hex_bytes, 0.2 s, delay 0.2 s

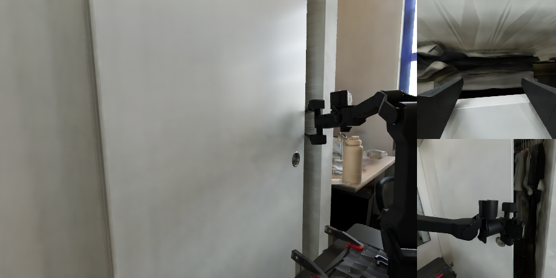R 435 43 914, -26 11 96, 2 99 -11, 85. Camera 380, 0 11 99, 100 3 0

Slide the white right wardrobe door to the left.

79C8037E48017EE7FD02B
